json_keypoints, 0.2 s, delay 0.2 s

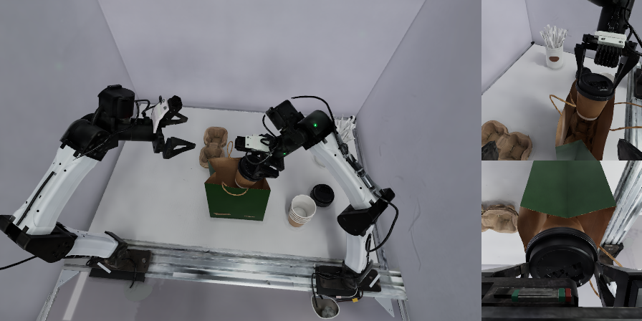R 253 -43 323, -3 57 -82, -100 -5 1, 77. L 269 153 437, 35 -85 -41, -92 -38 1, 93. Camera -163 -13 986, 54 2 -84, 8 -100 3
{"right": {"points": [257.5, -111.3, 422.3, 302.1, -40.9, 323.1, 204.7, -45.8, 323.8]}, "left": {"points": [227.0, 254.7, 486.1, 216.5, 131.8, 437.7, 320.5, 174.7, 436.8]}}

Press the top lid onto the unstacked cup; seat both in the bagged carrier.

{"right": {"points": [254.0, -83.9, 385.3, 299.8, -34.4, 275.5, 205.9, -37.0, 275.4]}, "left": {"points": [227.0, 254.7, 486.2, 216.6, 131.7, 437.9, 320.6, 174.7, 437.0]}}
